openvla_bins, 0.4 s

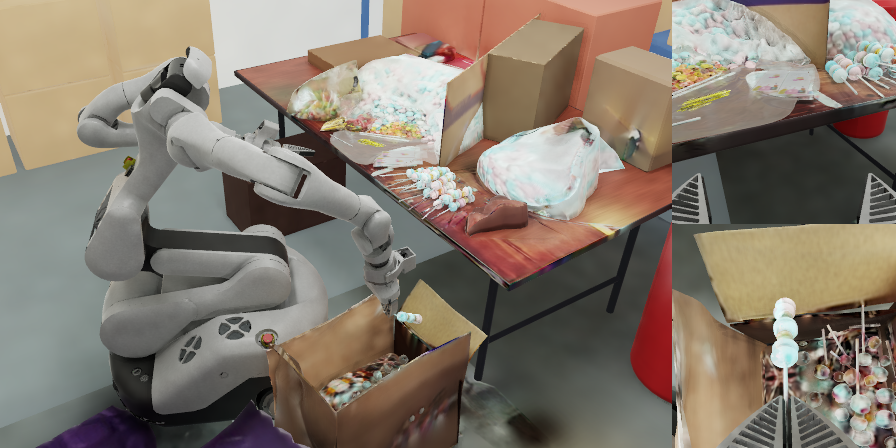R 145 238 1815, 17 64 75, 52 59 -62, 3. L -70 -194 2143, 92 21 31, 14 57 -81, 119. Camera 1674, 0 -83 -56

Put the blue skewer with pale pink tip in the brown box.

102 166 135 156 131 142 5 128 128 128 128 128 128 253
